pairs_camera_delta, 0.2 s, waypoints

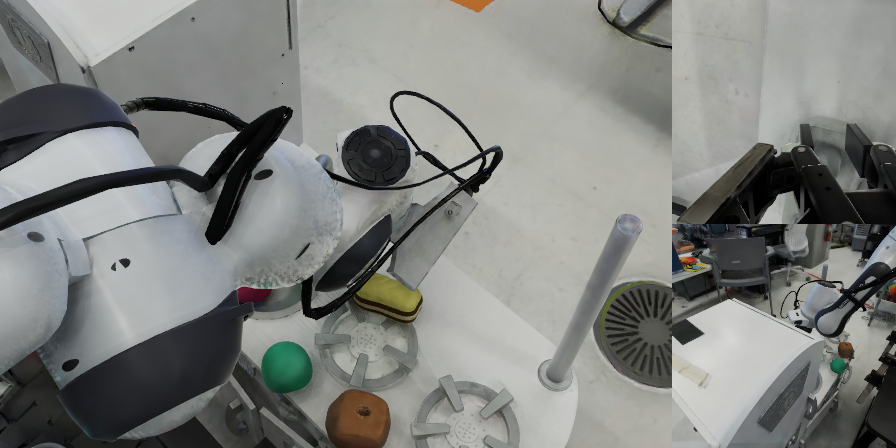R 49 13 1148, 2 24 97, -58 80 -18, 30. Camera 1017, 0 -54 -84

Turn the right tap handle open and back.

position x=-12 y=+0 z=-6 rotation rx=+1.1 ry=+3.6 rz=+12.4 grip=+1
